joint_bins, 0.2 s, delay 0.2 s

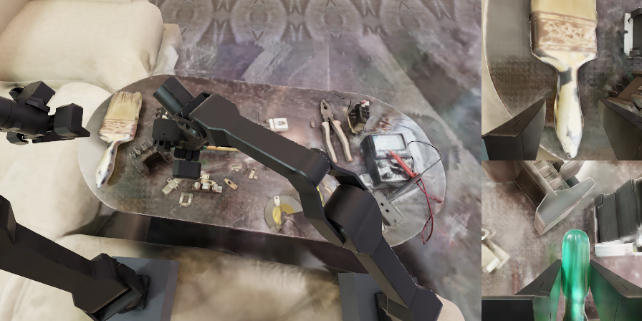R joints 54 143 129 -47 -5 -38, 341 212 56, 21 45 -87, 97 0 24, 18. L joints 39 109 92 -71 23 35, 326 455 111, 27 -29 -92, 2 -95 31, 45. Camera 51 45 590, 43 3 -90, 6 -100 0

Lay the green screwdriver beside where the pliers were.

127 131 129 130 128 128 12 128 128 128 128 128 128 132
